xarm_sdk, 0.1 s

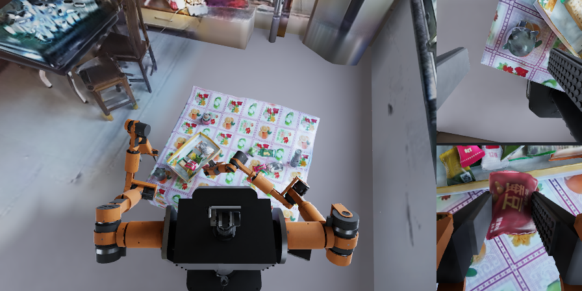R 457 91 75, 36 39 -85, 64 -77 -8, 35. L 453 408 209, -2 1 -100, 1 -100 -1, 72. Camera -143 2 1418, 49 2 -87, 1 -100 -2
right.set_servo_cartesian([457.3, 91.3, 74.7, -174.6, -31.8, 37.0])
right.set_gripper_position(407)
left.set_servo_cartesian([453.2, 408.2, 209.3, -179.6, 1.2, 0.7])
left.set_gripper_position(843)

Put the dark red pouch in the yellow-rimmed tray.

right.set_servo_cartesian([474.3, 161.7, 85.1, -176.6, -36.3, 41.7])
right.set_gripper_position(373)
